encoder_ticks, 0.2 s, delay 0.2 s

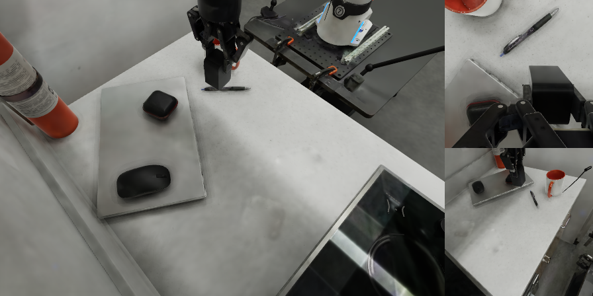R joints -7 11 9 -112 -4 123 -7, 591 4 159, -1 -3 -100, -17 98 -3, 41. Camera 861 312 530, -32 -35 -88, -74 67 0
1965,2169,2146,771,2000,3443,1974,41

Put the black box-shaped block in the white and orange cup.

1902,1988,2083,611,2044,3433,1996,19
